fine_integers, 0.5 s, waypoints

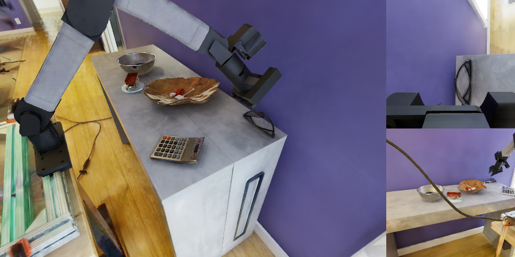R 573 -183 100, 58 -32 -75, -78 3 -62, 40. Camera 118 -530 433, 41 65 -64, 83 -56 -4
57269,-18305,9961,-17774,20628,-9740,4018

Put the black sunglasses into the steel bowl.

60762,-20904,3463,-17553,20974,-9837,4002
